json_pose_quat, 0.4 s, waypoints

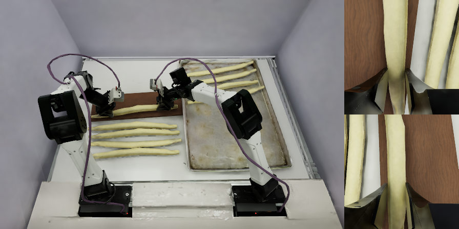R 398 105 57, -2 84 -54, 100 2 -1, 28. L 374 326 43, 7 -56 -82, -98 -19 5, 27. Camera -109 45 859, 50 -1 -87, -1 -100 1
{"right": {"position": [0.398, 0.105, 0.057], "rotation": [0.345, -0.616, -0.625, -0.334], "gripper": 0.028}, "left": {"position": [0.374, 0.326, 0.043], "rotation": [0.206, 0.740, -0.603, 0.213], "gripper": 0.027}}

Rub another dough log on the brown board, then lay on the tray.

{"right": {"position": [0.404, 0.103, 0.043], "rotation": [0.342, -0.616, -0.627, -0.333], "gripper": 0.012}, "left": {"position": [0.381, 0.321, 0.042], "rotation": [0.198, 0.735, -0.608, 0.227], "gripper": 0.012}}
